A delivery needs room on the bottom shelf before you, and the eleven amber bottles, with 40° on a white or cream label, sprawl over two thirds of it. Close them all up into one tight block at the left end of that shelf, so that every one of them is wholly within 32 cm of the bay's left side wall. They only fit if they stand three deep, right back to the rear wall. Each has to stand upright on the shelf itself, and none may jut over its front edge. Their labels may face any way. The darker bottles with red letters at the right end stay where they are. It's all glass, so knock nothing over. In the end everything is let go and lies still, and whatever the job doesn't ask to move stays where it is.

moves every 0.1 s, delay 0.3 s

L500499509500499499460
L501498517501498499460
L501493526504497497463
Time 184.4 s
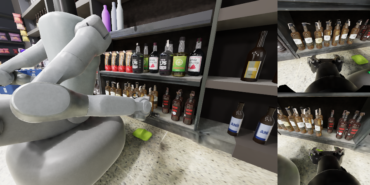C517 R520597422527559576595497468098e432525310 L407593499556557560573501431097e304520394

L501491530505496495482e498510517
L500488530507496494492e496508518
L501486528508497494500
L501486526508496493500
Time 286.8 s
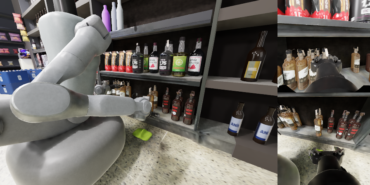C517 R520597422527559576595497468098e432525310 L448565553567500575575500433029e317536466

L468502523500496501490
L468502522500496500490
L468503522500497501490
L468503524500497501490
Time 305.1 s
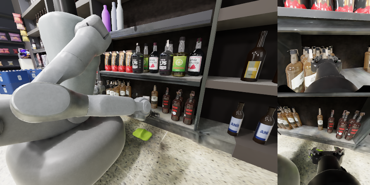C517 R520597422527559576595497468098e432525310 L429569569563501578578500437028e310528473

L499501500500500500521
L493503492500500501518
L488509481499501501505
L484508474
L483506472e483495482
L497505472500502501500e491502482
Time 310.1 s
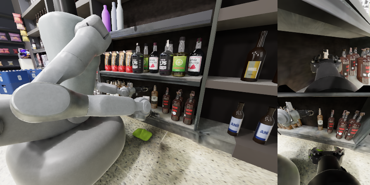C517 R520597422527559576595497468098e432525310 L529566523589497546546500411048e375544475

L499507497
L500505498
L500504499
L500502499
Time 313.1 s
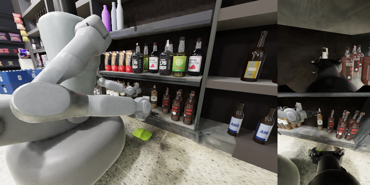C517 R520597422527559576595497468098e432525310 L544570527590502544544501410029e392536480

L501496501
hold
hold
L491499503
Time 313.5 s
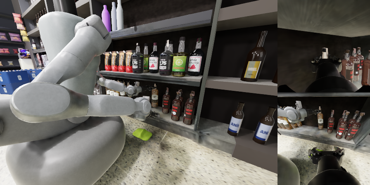C517 R520597422527559576595497468098e432525310 L545566527590499544544500410029e392536481

L483499506500499501490
L473502508499497502490
L468502506499497501490
L467500505499497500490
L467499506499497500490
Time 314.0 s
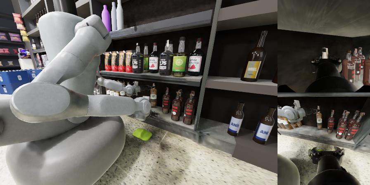C517 R520597422527559576595497468098e432525310 L538566531589500546546501411029e386537483

L467499507499497500490e470501508
L467500507500497500490e470500507
L467501505500497500490
L467502504
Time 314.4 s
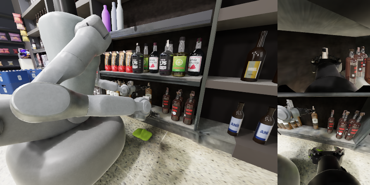C517 R520597422527559576595497468098e432525310 L524565535586501551551500414029e373538486

L467501506499498500490
L466499510500496499490
L466499508500496499490
L466500507500497500490
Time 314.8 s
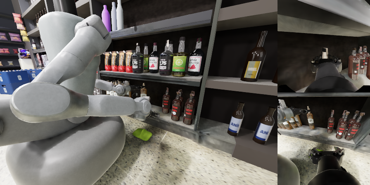C517 R520597422527559576595497468098e432525310 L510566539584501554554501416029e361538488

L466500509499497500490
L466499510499496500490e472501493
L465499509500496500490e472501491
L465501509500497500490
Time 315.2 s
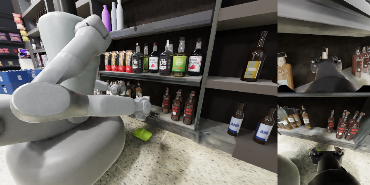C517 R520597422527559576595497468098e432525310 L497566543581501558558501419029e350537488

L465501510500497500490
L465500510500496500490
L465500509500496500490
L465501509499496500490
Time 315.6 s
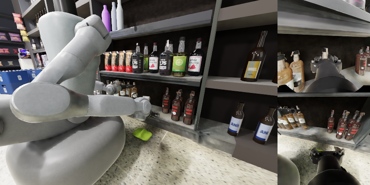C517 R520597422527559576595497468098e432525310 L483565547578501562562501422029e339535486

L464501510499496500490
L464500510500497500490e475494491
L464500511500497500490e476494490
L465500511500496500490
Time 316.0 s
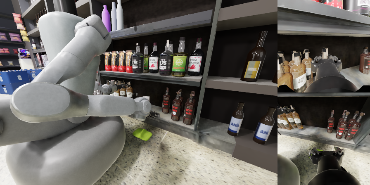C517 R520597422527559576595497468098e432525310 L469565551575501566566500425029e329532485

L468500510500497500490
L472500507500497500490
L477501506
L482502505
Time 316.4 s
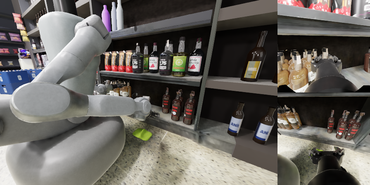C517 R520597422527559576595497468098e432525310 L455565556572501570570500428029e321528483

L485502504500499500490
L487502504
L490502502500498501490
L494504501e498503494
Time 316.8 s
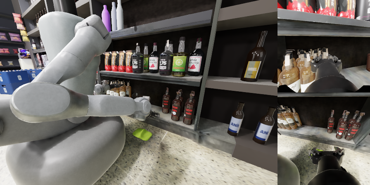C517 R520597422527559576595497468098e432525310 L448565558570500571571500430029e316526482

L498507500
L498508500
L496509501
L497509501
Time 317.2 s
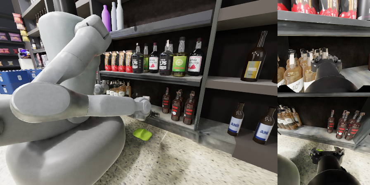C517 R520597422527559576595497468098e432525310 L446566558569500572572500431029e315526481

L497509500
L497507499
L497505499
L498504498
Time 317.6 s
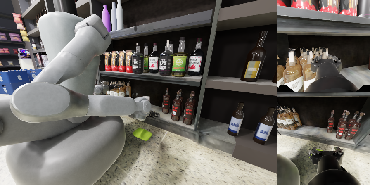C517 R520597422527559576595497468098e432525310 L446568559569500572572500431029e316527481

L498504499
L498504499
L498504499
L498503499
L499502499
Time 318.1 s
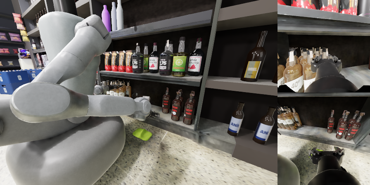C517 R520597422527559576595497468098e432525310 L446569559569500572572501431029e316527480

hold
hold
hold
L499500500500500500521
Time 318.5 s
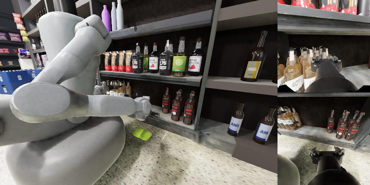C517 R520597422527559576595497468098e432525310 L446569558569501572572501431029e316527480

L499500500500500500521
L493503493499500500518
L485510484498500502505
L478510477
L476508473
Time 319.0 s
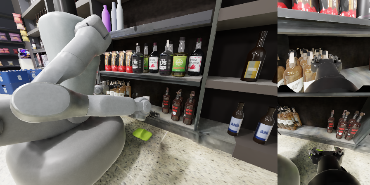C517 R520597422527559576595497468098e432525310 L445566558569498572572500431048e315526480

L475509471e478493482
L475508471e478493480
L473507473
L475506475
